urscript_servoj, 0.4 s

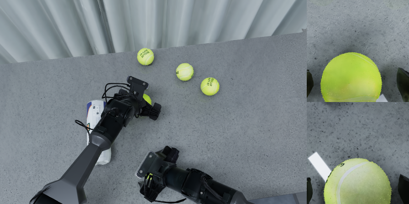R joints 51 85 -51 -1 25 1, 236 -3 32, 36 44 -83, 77 -64 0, 99. L joints -33 121 -103 -1 42 0, 467 -10 41, 48 -31 -82, -54 -84 0, 99. Camera 138 3 737, 42 -6 -91, -15 -99 0
servoj([0.8887, 1.4920, -0.8944, -0.0230, 0.4318, 0.0257]) # right
rq_move(1) # right
servoj([-0.5674, 2.1062, -1.8035, -0.0188, 0.7314, 0.0038]) # left
rq_move(3) # left

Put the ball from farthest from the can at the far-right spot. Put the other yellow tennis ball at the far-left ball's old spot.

servoj([0.8829, 1.4929, -0.8801, -0.0185, 0.4168, 0.0210]) # right
rq_move(0) # right
servoj([-0.5592, 2.1165, -1.7814, -0.0262, 0.6917, 0.0178]) # left
rq_move(0) # left
